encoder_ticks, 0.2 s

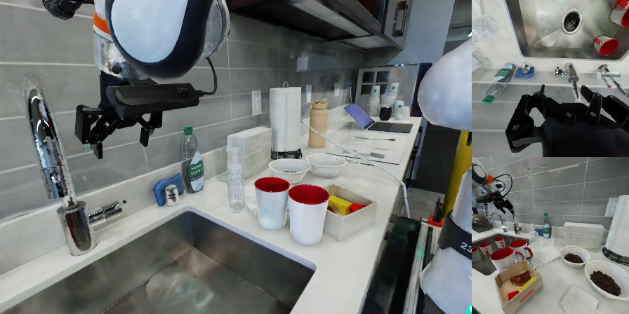R joints -73 -14 102 -131 0 159 29, 557 283 234, 47 1 -88, -5 100 -2, 87. Camera 92 452 354, 65 -70 -31, -74 -67 -4
1218,1886,3204,559,2045,3858,2378,87

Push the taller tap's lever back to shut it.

1219,1901,3202,549,2041,3866,2377,87
